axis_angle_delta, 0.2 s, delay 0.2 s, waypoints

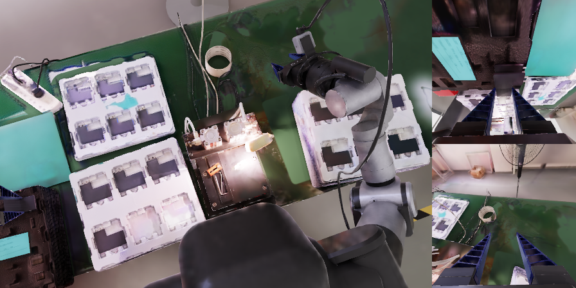R 524 -328 195, 77 23 -60, 23 -97 -8, 59. L 366 466 155, -1 -26 -97, 100 -5 0, 38. Camera 129 -1 1085, 24 -8 -97, -31 -95 0

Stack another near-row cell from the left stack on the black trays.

right position: -3.8 -1.9 0.0; rotation: 0.72 0.58 -0.38 17.1; gripper: 4.5
left position: 0.0 0.6 -1.4; rotation: -0.25 0.58 0.77 0.3; gripper: 5.0
